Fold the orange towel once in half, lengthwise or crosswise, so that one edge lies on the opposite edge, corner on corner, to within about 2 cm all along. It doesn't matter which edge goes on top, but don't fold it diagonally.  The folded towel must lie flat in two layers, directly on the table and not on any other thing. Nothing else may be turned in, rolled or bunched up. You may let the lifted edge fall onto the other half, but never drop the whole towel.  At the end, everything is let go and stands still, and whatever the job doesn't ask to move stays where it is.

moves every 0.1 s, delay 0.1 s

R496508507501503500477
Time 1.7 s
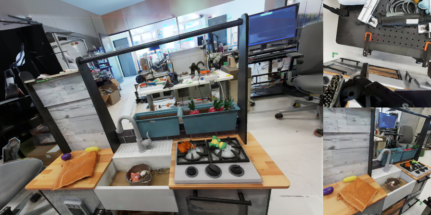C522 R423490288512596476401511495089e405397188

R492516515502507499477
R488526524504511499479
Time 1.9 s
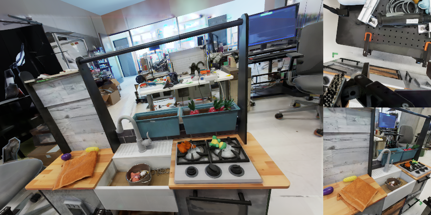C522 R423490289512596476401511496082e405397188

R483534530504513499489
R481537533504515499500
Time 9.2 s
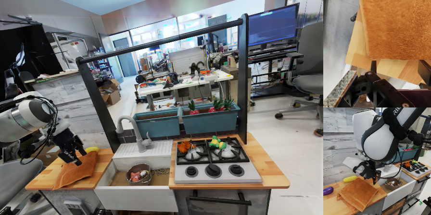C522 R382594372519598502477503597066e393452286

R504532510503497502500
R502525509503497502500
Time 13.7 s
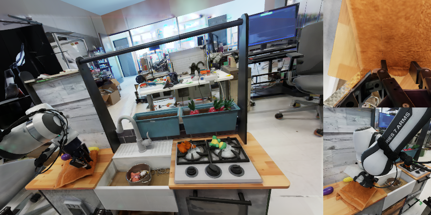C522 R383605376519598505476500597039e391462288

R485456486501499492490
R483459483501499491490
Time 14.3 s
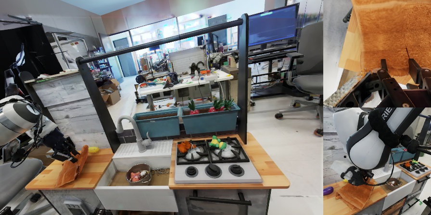C522 R372591374529595508474500597039e381452282

R474491482502500490490
R473496484502499490490
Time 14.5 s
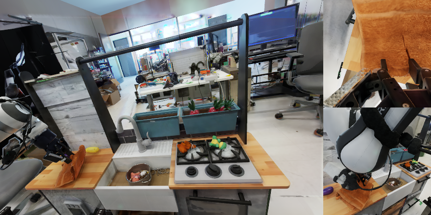C522 R367589372533594509475500597039e376451280

R474503487503499490490
R474510491503499490490
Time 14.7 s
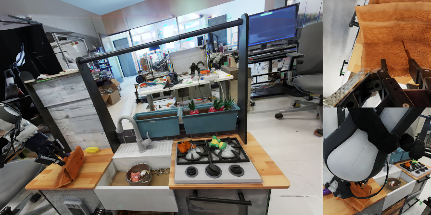C522 R362588369537593509475501597039e372451278

R475519495503499491490
R478524498503499491490
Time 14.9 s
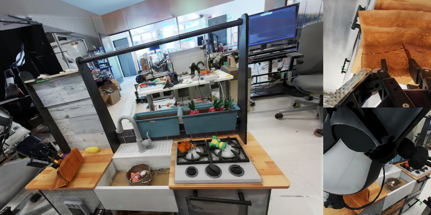C522 R358589366541591510475501597039e368453277

R485522501503499493490
R490521504503499494490
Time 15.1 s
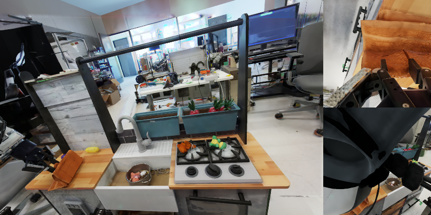C522 R353592364544589510475501597039e365457276

R493519505502498496490
R495516506502498497490
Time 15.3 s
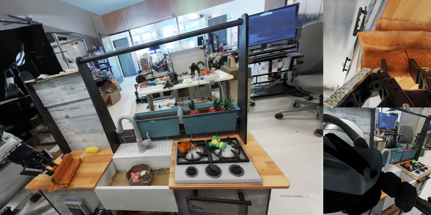C522 R351595364546588511475501597039e363460275

R496514506502499497490
R499511505502499497490
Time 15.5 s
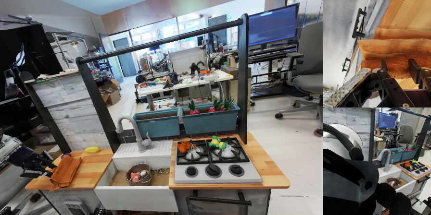C522 R350597364547588511475501597039e362463275

R499510505
R499509504
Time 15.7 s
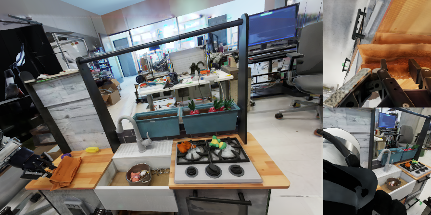C522 R349598364547587511475501597039e361465275

R499510504
R499510504
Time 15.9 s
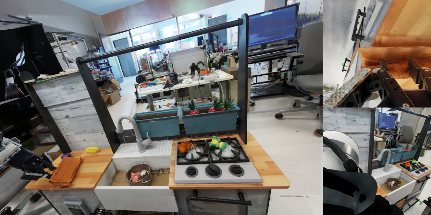C522 R348600364548587512475501597039e361466275

R499509504
R500507503
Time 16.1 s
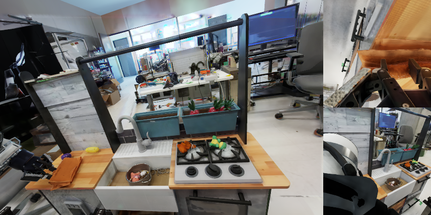C522 R348601364548587512475501597039e361467275

R501504503
R502503503
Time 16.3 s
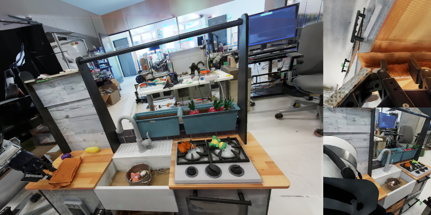C522 R348602364548587512475500597039e360468275

R502502503
R503501503
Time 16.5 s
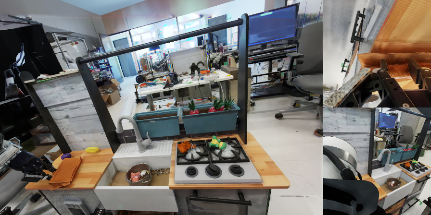C522 R347602364548587512475500597039e360469275

R503501503
R502501502
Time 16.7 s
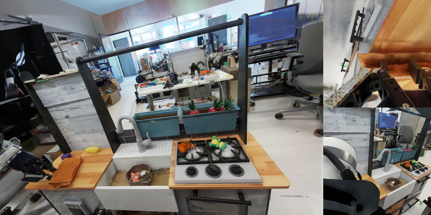C522 R348602364548587513474500597039e360469275

R502501502
hold
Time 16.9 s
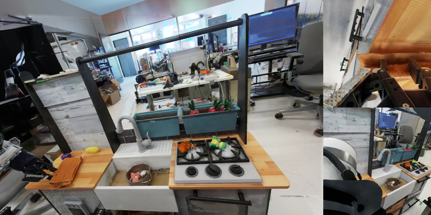C522 R348602364549586513474500597039e360469275

hold
hold
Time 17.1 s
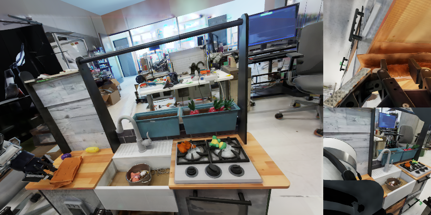C522 R348602365549586513474500597039e360469275

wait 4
R499501499
R499501499
R499501499499500501528
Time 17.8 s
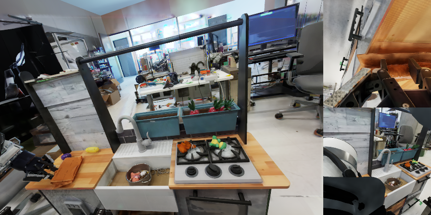C522 R348602365549586513474500597039e361469275

R499501499499500501528
R499501499500500501528
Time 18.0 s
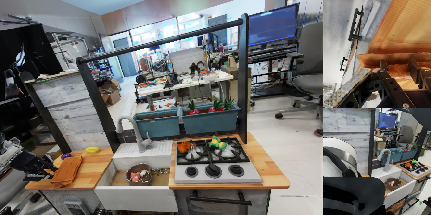C522 R348602365549586513474500597042e361469275

R499500499500500501520
R499500500500499500512
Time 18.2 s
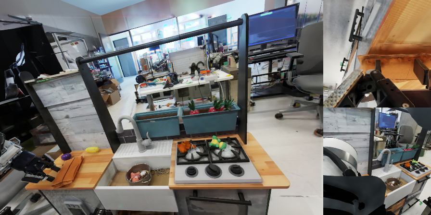C522 R348602365549586513475500597059e361469275

hold
hold
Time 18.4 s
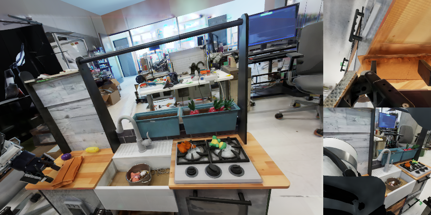C522 R348602365549586513474500597066e361469275

hold
hold
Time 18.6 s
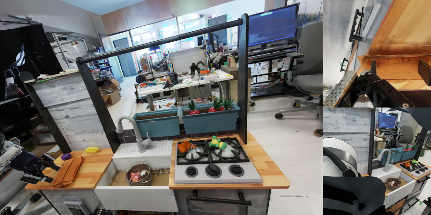C522 R348602365549586513474500597066e361469275

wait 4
R497496499500500502500
R495492499499500503500
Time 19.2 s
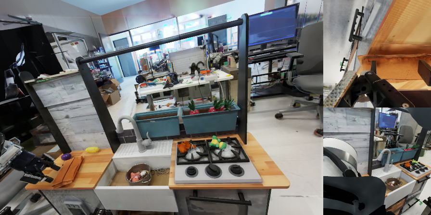C522 R348602365549586513474500597066e361469275

R491477497498500508500
R487461494496500513500
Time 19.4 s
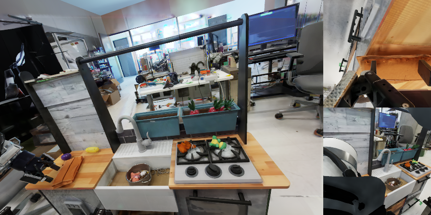C522 R347602365548587514473499596066e361469276

R490447492494501517500
R495437489493502519500
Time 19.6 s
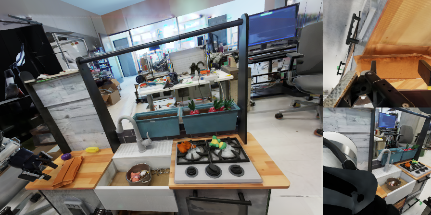C522 R344597367541590514472498596066e363463276

R501437487493502519500
R504441485493502518500
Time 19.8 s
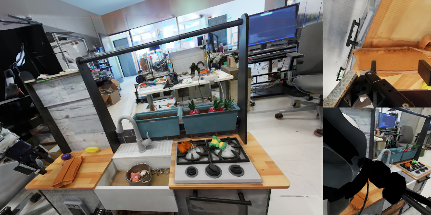C522 R343590368535593512473498596066e366457276

R506450483493501516500
R506457482494501514500
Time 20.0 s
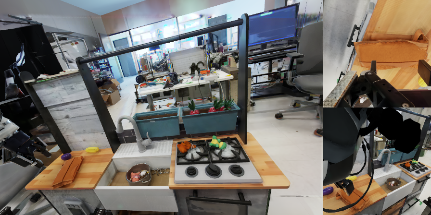C522 R344581368527596510473498596066e371449277

R505472483495501510500
R503484484496501507500
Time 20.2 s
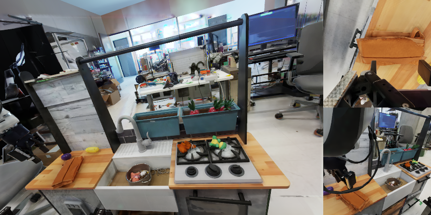C522 R344575368521597508473498596066e375443276

R501494485497501504500
R499499486498501503500
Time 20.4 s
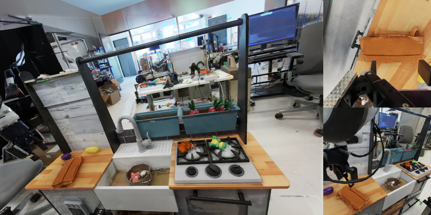C522 R345573367519598506473499596066e377441276

R499500488498502502500
R500498490498502502500
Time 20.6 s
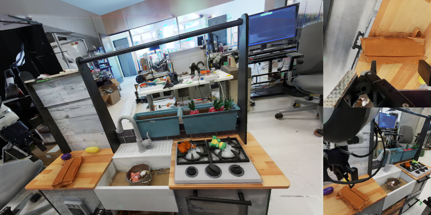C522 R345573366518598506473499596066e377440276

R501496493
R501496496
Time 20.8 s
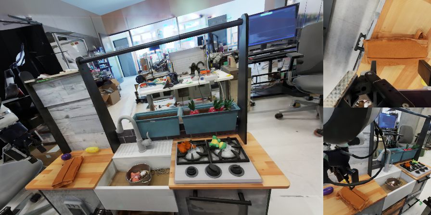C522 R345573365517598505474500596066e377440275

R501497498
R501499499
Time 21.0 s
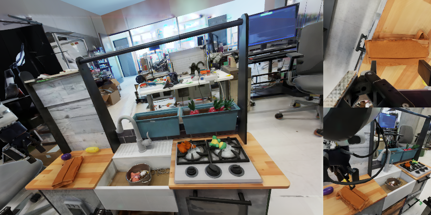C522 R345573364517598504474500597066e377439275

hold
hold
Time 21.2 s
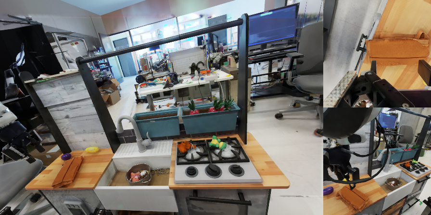C522 R345572364517599504474500597066e378438275

R501501502
R500501502
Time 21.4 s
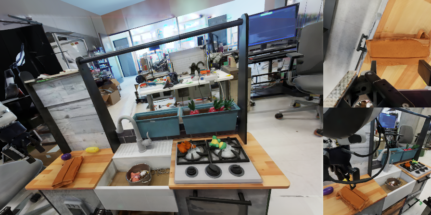C522 R345572364517599504474500597066e378438275

R500501502
hold
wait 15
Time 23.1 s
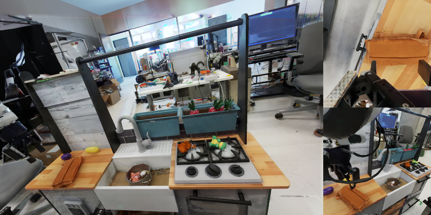C522 R345572364517599504474500597066e378438275

hold
hold
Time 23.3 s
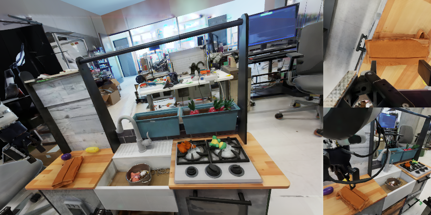C522 R345573364517599504474500597066e378439275

hold
hold
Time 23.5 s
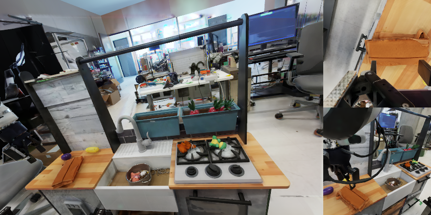C522 R345573364517599504474500597066e378439275

done
